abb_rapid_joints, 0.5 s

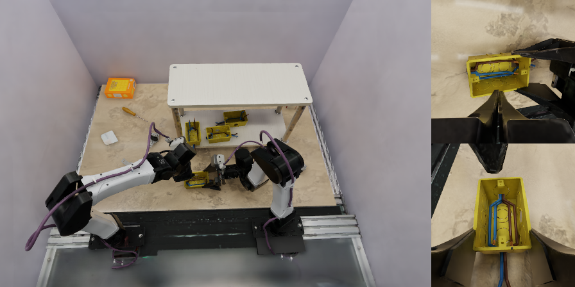R joints 28 110 20 68 -61 -19, 209 -30 39, -1 98 -19, 100 1 -1, 61. L joints -54 86 56 -31 -11 -59, 205 25 99, 43 -27 -86, 6 -94 33, 0. Camera -166 -26 983, 50 -6 -87, -7 -100 3
T_ROB_R: MoveAbsJ [28.4,109.8,20.1,67.9,-60.5,-18.9], vmax, fine, tool0;
T_ROB_R: g_MoveTo 60.8;
T_ROB_L: MoveAbsJ [-54.0,85.6,56.1,-31.2,-11.3,-58.7], vmax, fine, tool0;
T_ROB_L: g_MoveTo 0.0;

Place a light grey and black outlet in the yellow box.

T_ROB_R: g_MoveTo 20.3;
T_ROB_L: MoveAbsJ [-47.6,79.7,48.9,-20.8,-8.9,-47.3], vmax, fine, tool0;
T_ROB_L: g_MoveTo 48.8;
